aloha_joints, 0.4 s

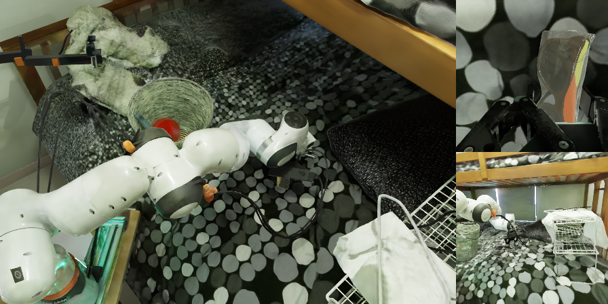R joints 29 67 16 -62 -13 136 -41, 515 -596 19, 14 -3 -99, 11 99 -1, 55. Camera -289 -461 1134, 62 6 -78, 9 -100 0
[0.515, 1.177, 0.271, -1.090, -0.226, 2.374, -0.707, 0.63]

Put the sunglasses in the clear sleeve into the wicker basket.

[0.513, 1.171, 0.272, -1.096, -0.226, 2.367, -0.707, 0.00]
